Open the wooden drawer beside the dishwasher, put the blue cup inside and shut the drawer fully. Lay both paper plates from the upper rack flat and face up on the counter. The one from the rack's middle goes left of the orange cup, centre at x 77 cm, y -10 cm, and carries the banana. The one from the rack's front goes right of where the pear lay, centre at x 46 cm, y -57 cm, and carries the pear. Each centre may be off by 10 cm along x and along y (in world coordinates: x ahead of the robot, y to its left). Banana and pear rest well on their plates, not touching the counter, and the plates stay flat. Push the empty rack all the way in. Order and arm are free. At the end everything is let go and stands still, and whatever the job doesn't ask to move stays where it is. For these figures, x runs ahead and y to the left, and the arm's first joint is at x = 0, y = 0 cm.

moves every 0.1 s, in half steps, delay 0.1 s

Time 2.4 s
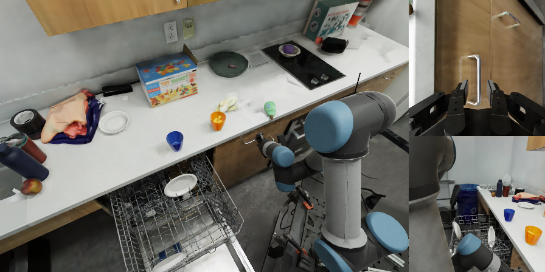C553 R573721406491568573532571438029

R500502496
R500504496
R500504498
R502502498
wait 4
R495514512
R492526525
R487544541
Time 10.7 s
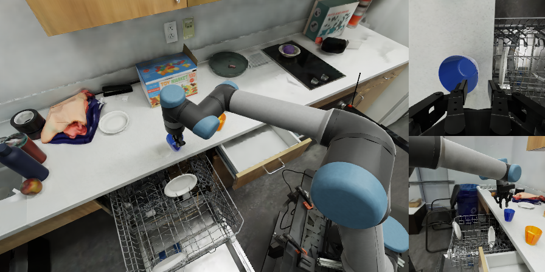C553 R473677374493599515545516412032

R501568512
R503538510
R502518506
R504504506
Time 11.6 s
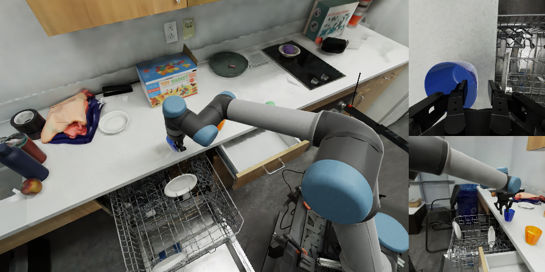C553 R473688376493599515545516412032

hold
hold
hold
R500500500498500500468
R500500500498500500468
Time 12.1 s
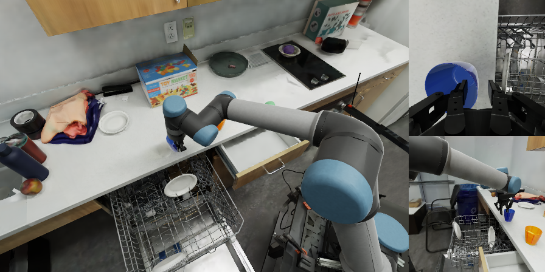C553 R473688376493599514545516412031

R500500500498500500469
R500500500500500500484
R502478500
R504456500
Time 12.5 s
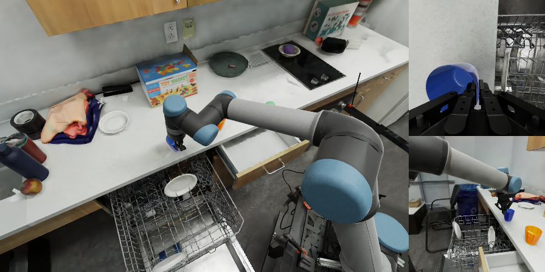C553 R473688376493599514545516412003

R529446490
R551450480
R593466464
R617478456
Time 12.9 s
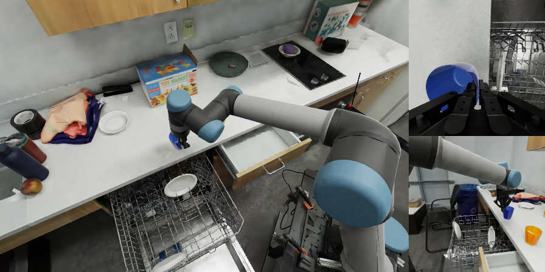C553 R479681374493599513545515412003

R639488453
R641488455
R645490476
R648494494
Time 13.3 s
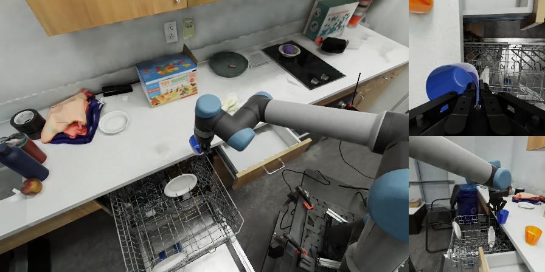C553 R503679366493599513545515412003

R643498529
R640502547
R636504565
R634506567
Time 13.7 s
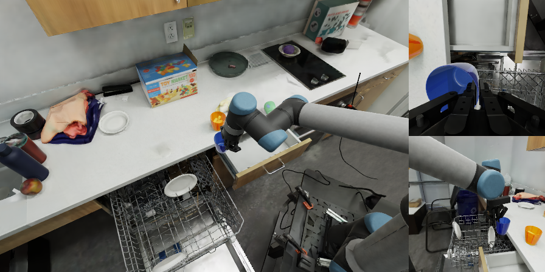C553 R529680371493599513545515412003

R630514568
R628524568
R607556556
R588584547
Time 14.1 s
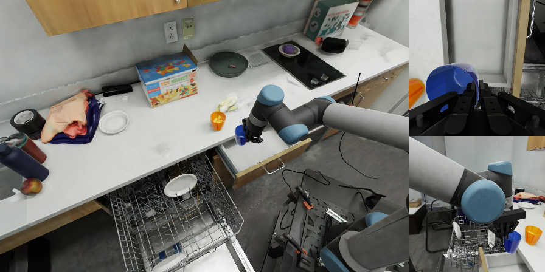C553 R552684383493599514545515412003

R548620526
R525638516
R502644504
R500640502
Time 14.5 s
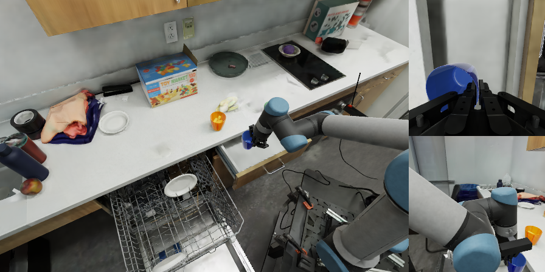C553 R561705389493599514545516412003

R498606500
R500578500
R500544500
R500532498
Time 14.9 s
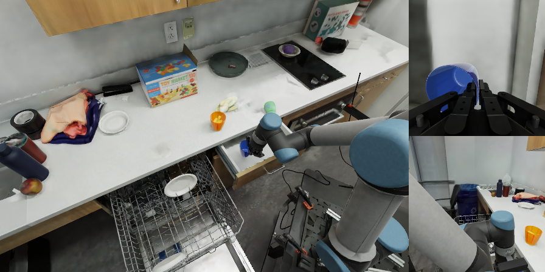C553 R561723389493599514545516412003

R498522498
R500522498
R500514498
R500508496
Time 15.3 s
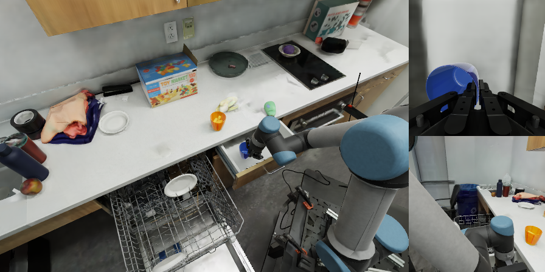C553 R561727389493599514545516412003

hold
hold
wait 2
R498500498500500500526
R498500500500500500526
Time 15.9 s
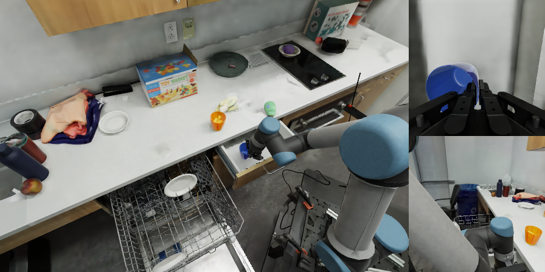C553 R561728389493599514545516412003

R500478496500500500526
R504458494500500500514
R513416487
R523394482
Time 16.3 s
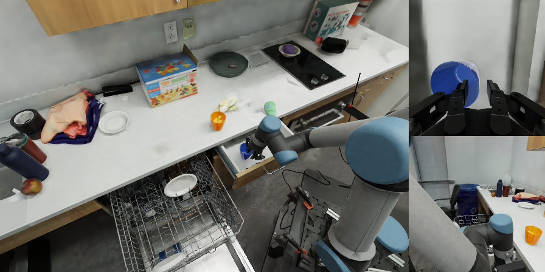C553 R562723388493599513545515412029

R543390466506500498500
R558408453512502495500
R577446430523506488500
R585472415533508483500
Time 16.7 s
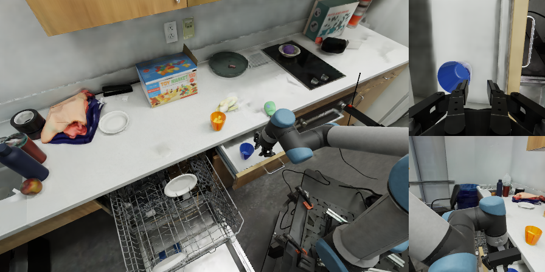C553 R569706381495598518545518413029

R591502404541510481500
R587510409543510483500
R571540436541510487500
R559560463537510491500
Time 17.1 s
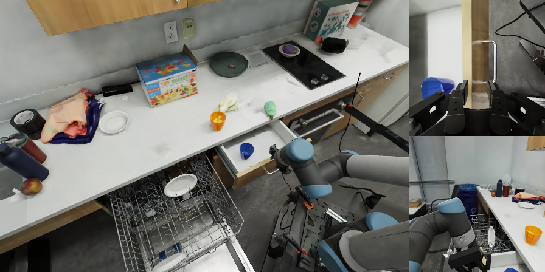C553 R585706365507591541543534416029

R540592499532508497500
R531606516530506500500
R519598533518502501500
R515578537510502499500
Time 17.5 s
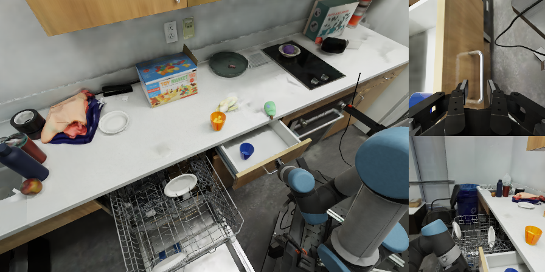C553 R592722364511581558540550423029

R511554539
R507544534
R506524522
R503510512
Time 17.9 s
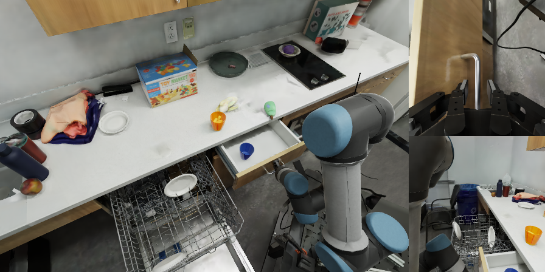C553 R594732370511579560540551424029

hold
hold
hold
R500498502500500500485
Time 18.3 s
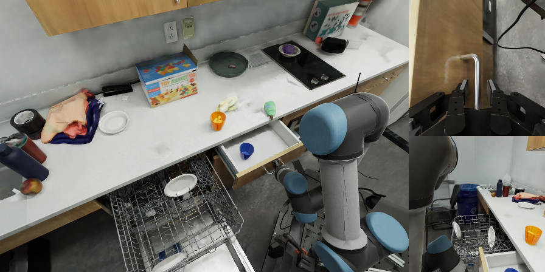C553 R594733371511579560540551424029

R500498502500500500485
R493500515502500502485
R486500527502498504500
R474500548504498506500
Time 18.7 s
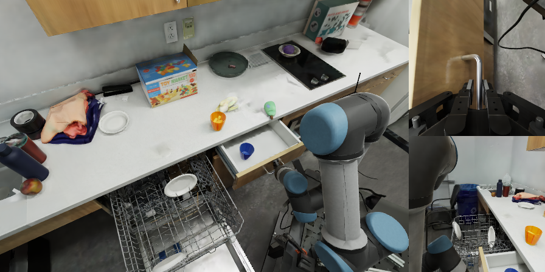C553 R593733372511579560539552424014

R467498563507496507500
R456498582509496511500
R453498588511496511500
R451500592511496511500
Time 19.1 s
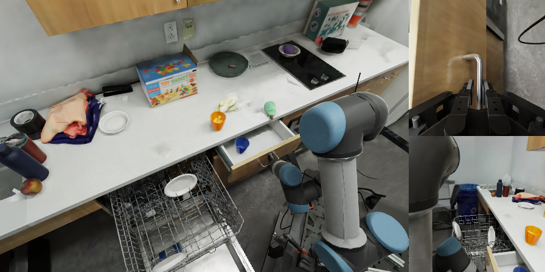C553 R587733384505577563538557427014

R451500592511496511500
R451500592509496513500
R449500592509496513500
R453500586509496511500
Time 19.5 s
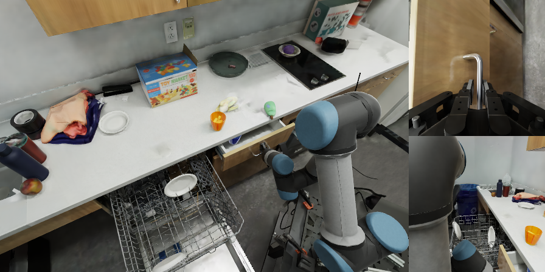C553 R578732400498573568535564432014

R456500580509496509500
R469502561507496507500
R476502546504498506500
R486502527
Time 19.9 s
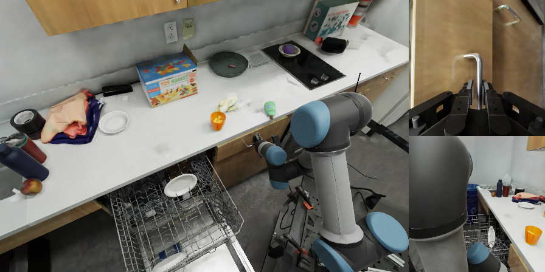C553 R571732413492569572533570436014

R489500519
R493502513
R491502511
R495502506
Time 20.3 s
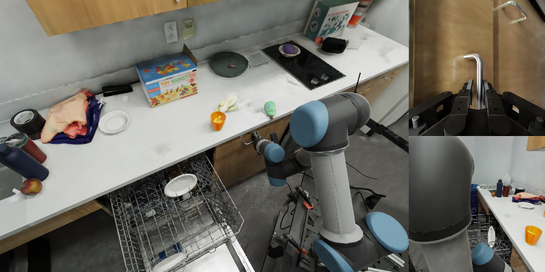C553 R570732417492569572533570437014

R496500502
hold
hold
R501486482502500500515
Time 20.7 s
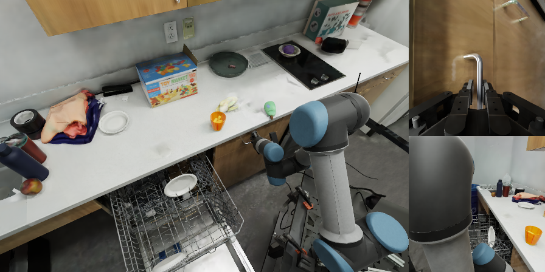C553 R569732418492569572533570437014

R503472466502500500515
R491456437500498500514
R476450424496498502500
R440454408492496503500
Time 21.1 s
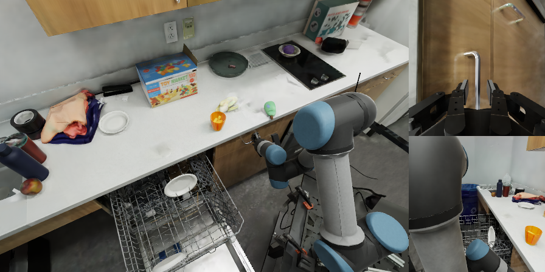C553 R569728410492569572533570437029

R416462404488498503500
R393468398486496501500
R393466398486496501500
R388468403486496501500
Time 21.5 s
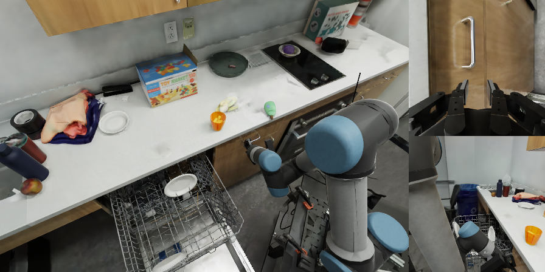C553 R554721393489574567533566432029

R384470407486496503500
R375478416486496503500
R371480420488496503500
R366486429488496503500
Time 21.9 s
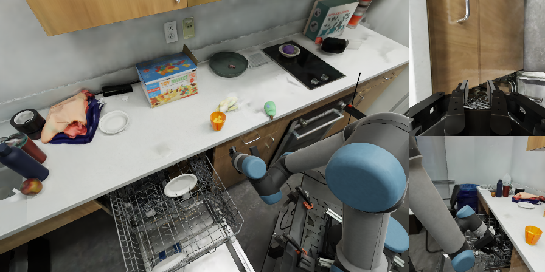C553 R533717377487579559534560428029

R364488433488496503500
R363492439486496503500
R363494439486496501500
R362496437486496501500
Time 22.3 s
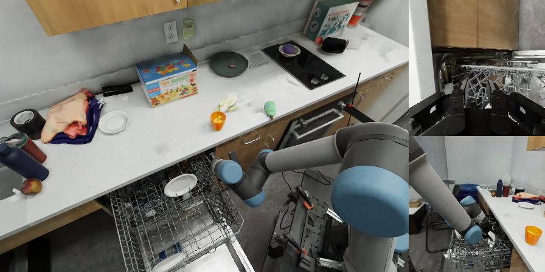C553 R509715366484583553535555424029

R362498437488496501500
R369498438488496501500
R375498442488496501500
R404500456490496501500
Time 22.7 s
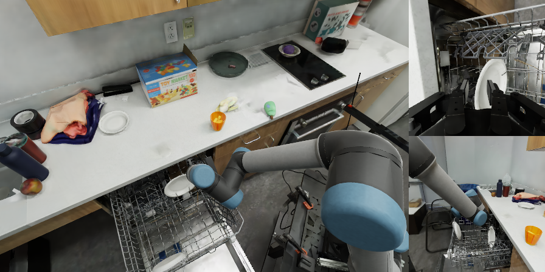C553 R485713355482587546536549421029

R429502468492498501500
R468504482
R485504489
R500504494
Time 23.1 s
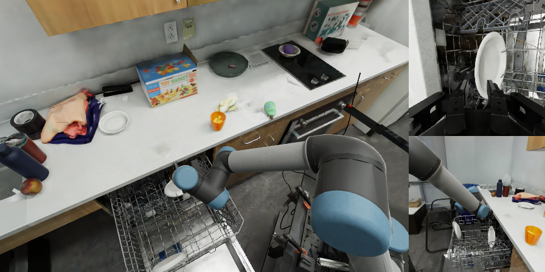C553 R473713351481589542537546419029

R500504496
hold
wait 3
R497522514
R494544529498498498500
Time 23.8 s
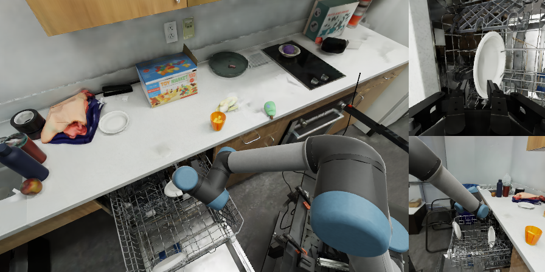C553 R473714350481589542537546419029

R491566541496496498500
R489570543
R489562537
R490550529
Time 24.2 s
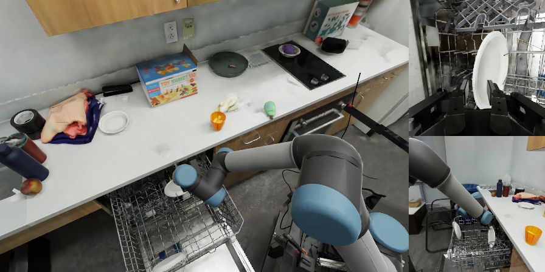C553 R472725356481590539539544419029

R493524517
R497510510
R498498506
R500498506
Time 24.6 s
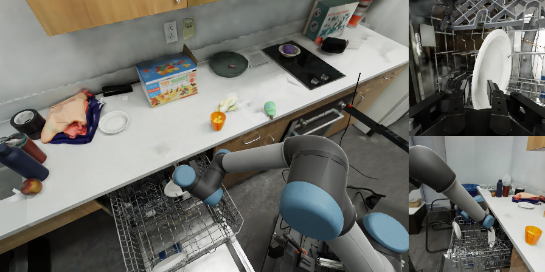C553 R471730358481590540539544419029

R500498506
R500498506
R500498504
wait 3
R500498502500500500471
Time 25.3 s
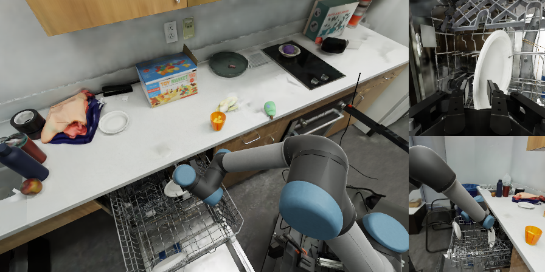C553 R471730359481590540539544419029

R500498502500500500471
R500498500500500500472
R498498498500500500487
R498478500500500500492
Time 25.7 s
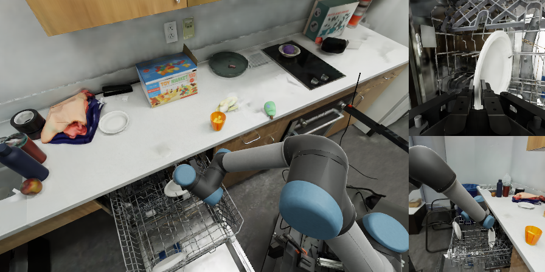C553 R471730359481590540539544419008

R500458500500500500492
R500426500500500500492
R500410498
R502398496
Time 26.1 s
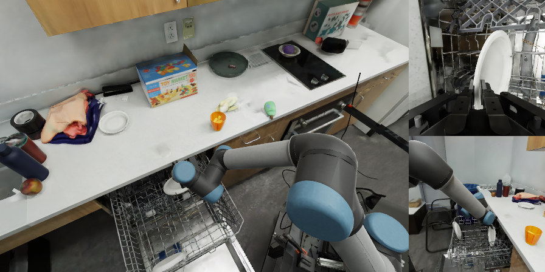C553 R471722359481590539539544419008

R503396492
R514396471
R522398452
R524422448
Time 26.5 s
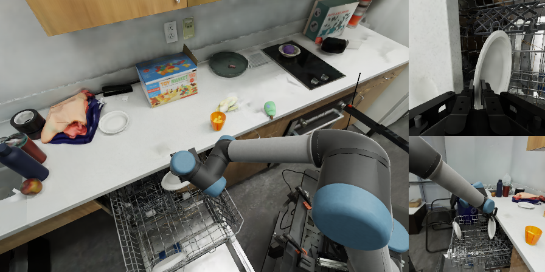C553 R472704357481590539539544419008

R519444458
R510474477
R507488487
R502500496
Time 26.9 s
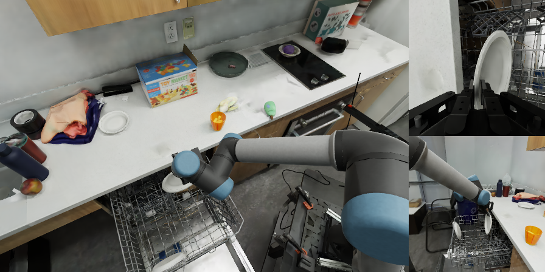C553 R475694351481590540538544419008

R502500496
R502500496
R502500496
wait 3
R504492496506490496492
R507484493509480491492
R515468489521460482492
R519458486528448478492
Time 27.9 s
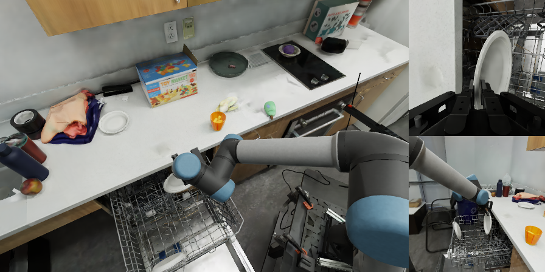C553 R476693349481589542547545424008

R523448484536434471492
R525444484537430467492
R525446488539426463492
R523450492539428463492
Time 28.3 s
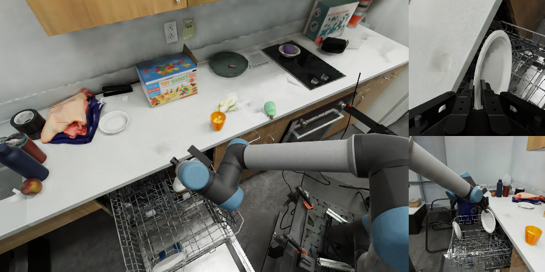C553 R480684347478583552579546459008

R520458498539428461492
R518464501539430457492
R517472507538430455492
R515478513538432453492
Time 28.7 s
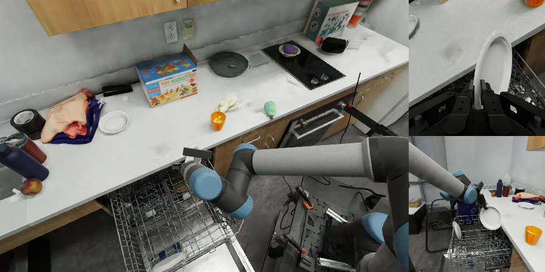C553 R484676346473575560596527509008

R514486521538434451492
R512492527540436449492
R513502535540438447492
R511508539540438445492
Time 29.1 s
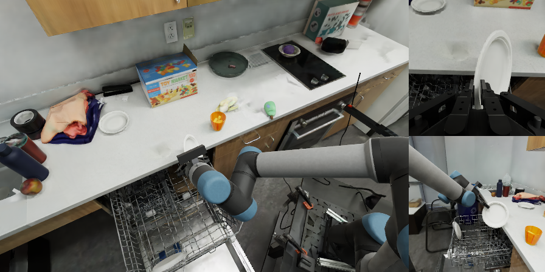C553 R486674349469568566586490550008

R508516548538440445492
R504520552538438443492
R501528562535440441492
R499534566535440439492
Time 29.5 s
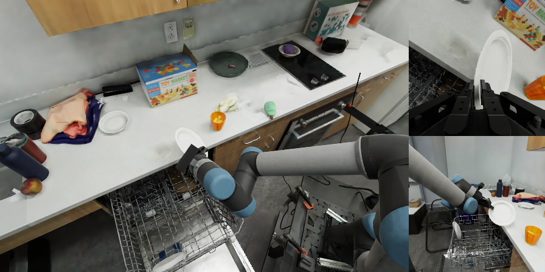C553 R487675357466563569551451570008

R496542577533442439492
R493544583533442439492
R489550587532448443492
R487552585528452446492
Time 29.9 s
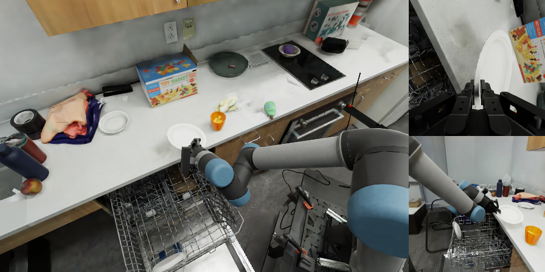C553 R487682370464562570501425567008

R487560567519468462492
R486564551510482477492
R492554527504494494492
R495540518
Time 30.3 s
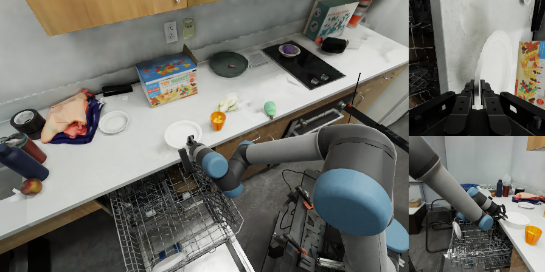C553 R484692381464562570473421555008

R499528508
R498528506
R500518504
R500510504
